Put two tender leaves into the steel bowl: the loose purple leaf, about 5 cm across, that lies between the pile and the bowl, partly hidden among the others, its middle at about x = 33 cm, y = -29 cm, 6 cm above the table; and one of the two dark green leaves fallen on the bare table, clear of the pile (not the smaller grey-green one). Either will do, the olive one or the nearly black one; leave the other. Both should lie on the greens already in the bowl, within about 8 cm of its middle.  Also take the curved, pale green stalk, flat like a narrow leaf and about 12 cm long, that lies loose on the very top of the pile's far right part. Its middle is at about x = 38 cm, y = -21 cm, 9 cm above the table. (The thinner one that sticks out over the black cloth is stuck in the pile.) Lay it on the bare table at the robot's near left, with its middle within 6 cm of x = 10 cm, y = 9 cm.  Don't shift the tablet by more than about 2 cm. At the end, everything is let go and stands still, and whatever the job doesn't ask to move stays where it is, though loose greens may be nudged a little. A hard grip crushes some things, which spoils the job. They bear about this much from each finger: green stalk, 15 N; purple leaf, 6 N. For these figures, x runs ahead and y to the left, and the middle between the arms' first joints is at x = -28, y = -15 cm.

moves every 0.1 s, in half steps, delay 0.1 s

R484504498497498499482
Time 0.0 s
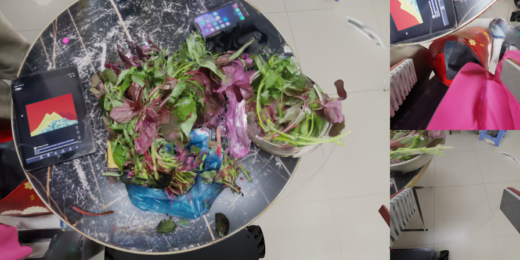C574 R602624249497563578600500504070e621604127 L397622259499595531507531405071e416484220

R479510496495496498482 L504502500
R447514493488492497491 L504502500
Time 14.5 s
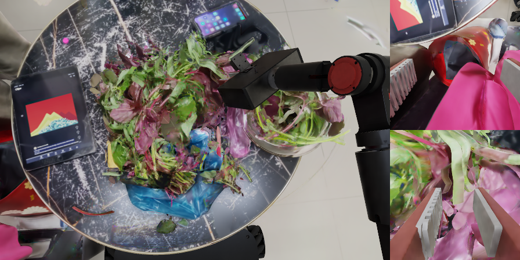C574 R521637322464584539578505562025e571586226 L397622259499595531507531405071e416484220

R493514508
hold
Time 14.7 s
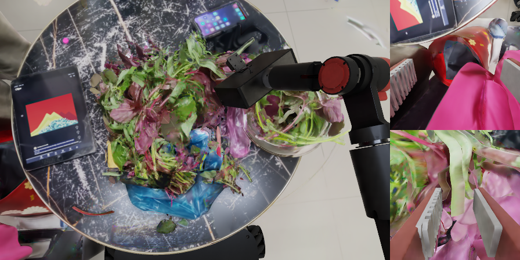C574 R520640323464584539578505562025e571585227 L397622259499595531507531405071e416484220

hold
hold
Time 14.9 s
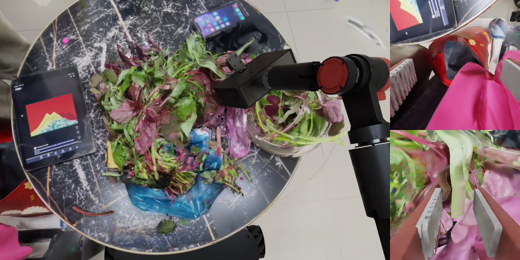C574 R520640323464584539578505562025e571585227 L397622259499595531507531405071e416484220

hold
R500500500500500500484
R500500500500500500484
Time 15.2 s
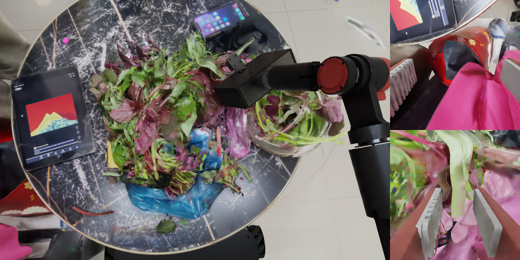C574 R520640323464584539578505562021e571585227 L397622259499595531507531405071e416484220

R500500500500500500493
hold
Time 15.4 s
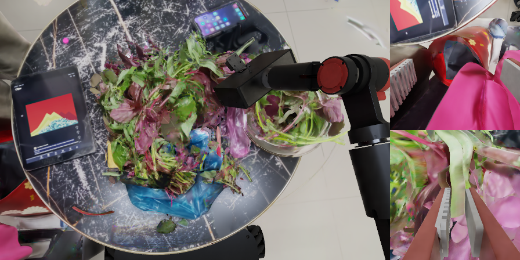C574 R520640323464584539578505562011e571585227 L397622259499595531507531405071e416484220

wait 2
R502488499
R502478499
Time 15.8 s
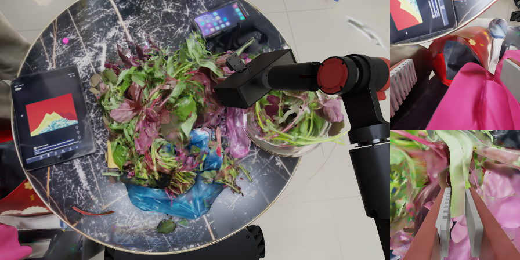C574 R520639323464584539578505562011e571585227 L397622259499595531507531405071e416484220

R503460497
R504442494
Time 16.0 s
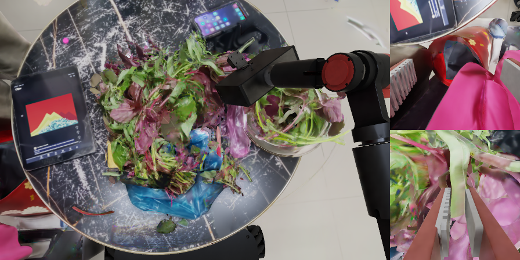C574 R520636323463584540578505562011e571585228 L397622259499595531507531405071e416484220

R503452497
R503470497
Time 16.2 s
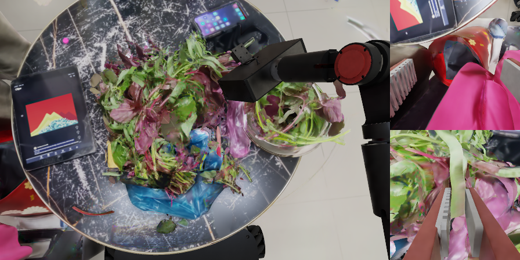C574 R521630323463584540578505562011e571584228 L397622259499595531507531405071e416484220

R501486497
hold
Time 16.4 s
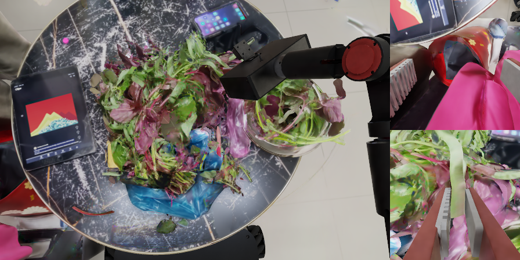C574 R521627322463584540578505562011e570584228 L397622259499595531507531405071e416484220

hold
hold
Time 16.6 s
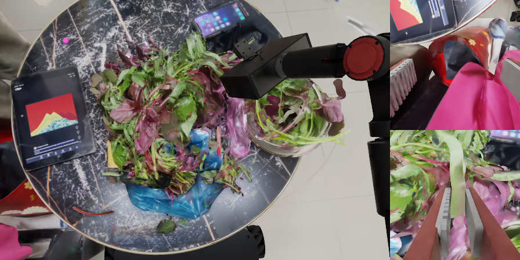C574 R521627323463584540578505562011e570583228 L397622259499595531507531405071e416484220

R490500491500496500500
R479498483502492499500
R457496462502482499500
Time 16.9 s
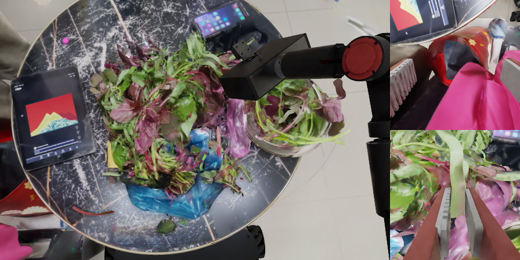C574 R520626322463584540577504563011e570584228 L397622259499595531507531405071e416484220

R435496443503474501500
R421494430503470503500
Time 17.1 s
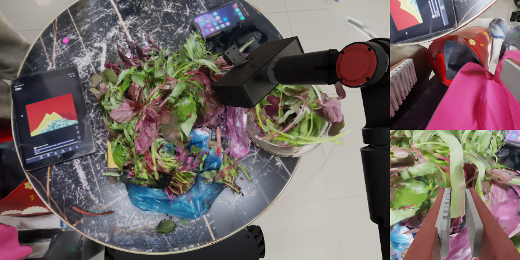C574 R514626317460584537572504569011e568585226 L397622259499595531507531405071e416484220

R412492421503466501500
R409498420504466500500
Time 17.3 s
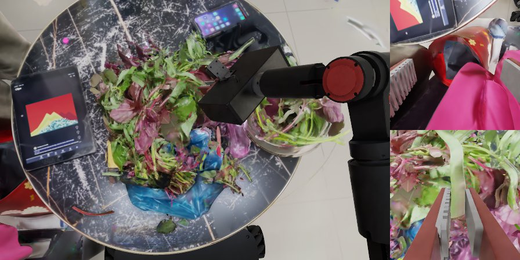C574 R505625309455583533563503578011e565587223 L397622259499595531507531405071e416484220

R409504420505468502500
R409514418503470501500
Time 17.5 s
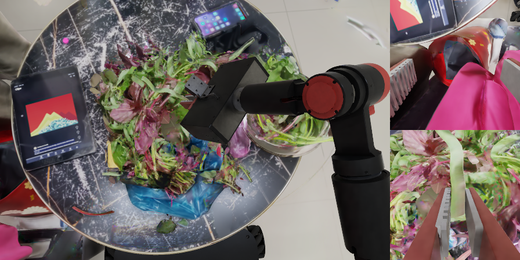C574 R495625300451582529552501585011e561588219 L397622259499595531507531405071e416484220

R409520420503470501500
R410530422503470501500
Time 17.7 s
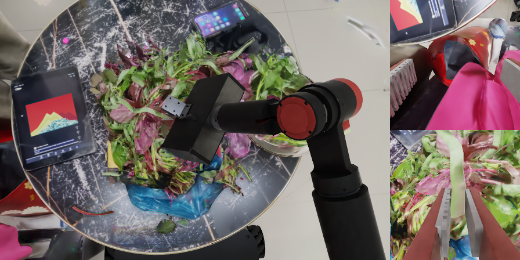C574 R485626291448582524542500591011e558589216 L397622259499595531507531405071e416484220

R410538422503472501500
R412544421503476501500
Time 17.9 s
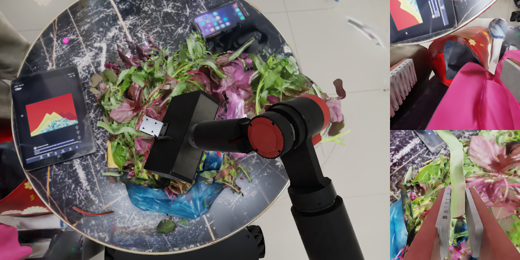C574 R476630283445581519531499595011e554589212 L397622259499595531507531405071e416484220

R415550422503478501500
R423552431503478501500
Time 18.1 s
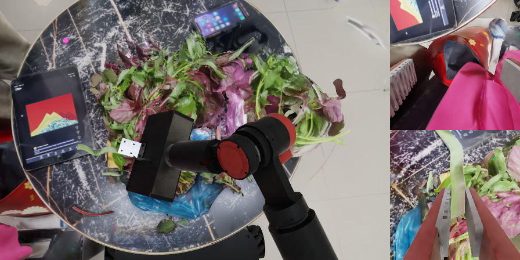C574 R466635274443581515523498597011e551590209 L397622259499595531507531405071e416484220

R431552439503480501500
R451548458503488501500
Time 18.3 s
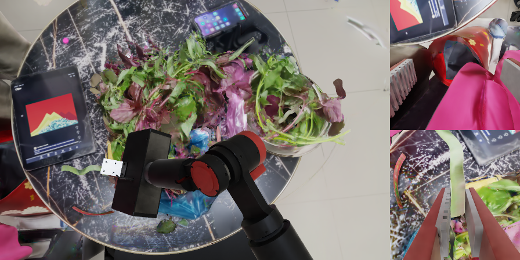C574 R458641267442581511514497599011e548589207 L397622259499595531507531405071e416484220

R471544474500494500500
R484546483
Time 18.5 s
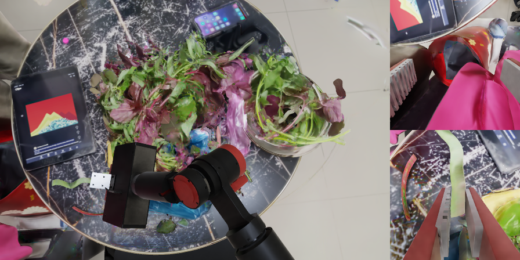C574 R453647263441581509510497599011e547588205 L397622259499595531507531405071e416484220

R490550487
R493542494
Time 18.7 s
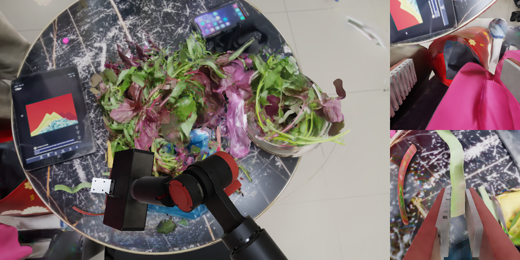C574 R452652261442581508510497599011e546588206 L397622259499595531507531405071e416484220

R496534495
R497516499
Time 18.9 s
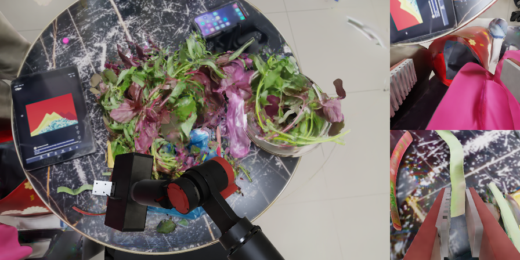C574 R451657260442581508510497599011e546588206 L397622259499595531507531405071e416484220

hold
hold
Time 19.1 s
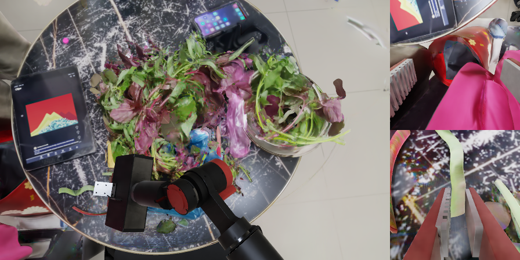C574 R451658260442581508510497599011e546587206 L397622259499595531507531405071e416484220

hold
hold
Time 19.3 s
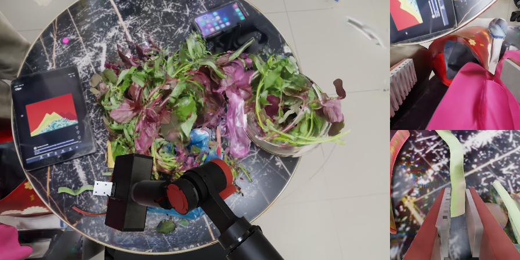C574 R451658260442581508510497599011e546587206 L397622259499595531507531405071e416484220

R500498500501498502510
R500496500501498502510
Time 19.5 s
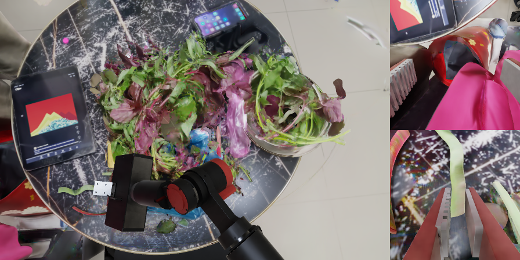C574 R451658261442581508509497600013e546587206 L397622259499595531507531405071e416484220

R504486500
R508476499
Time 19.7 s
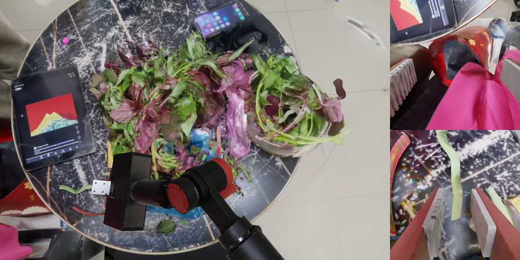C574 R451656261441580508509496600021e546588206 L397622259499595531507531405071e416484220

R519454498500500500525
R530434498500500500525
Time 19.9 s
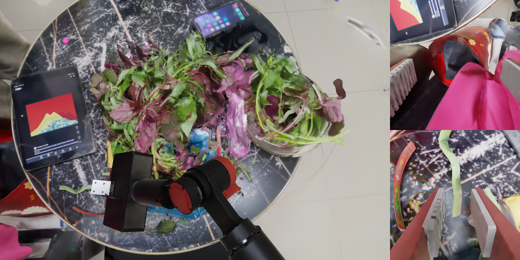C574 R452652261440580508509497600025e547589204 L397622259499595531507531405071e416484220

R537432499500500500515
R541436499
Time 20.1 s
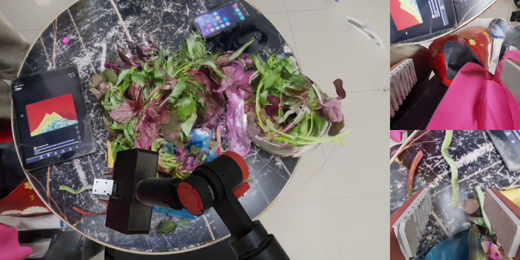C574 R455644261440580508509497600044e548591202 L397622259499595531507531405071e416484220

R530454500e518512507
R518472501e516508512
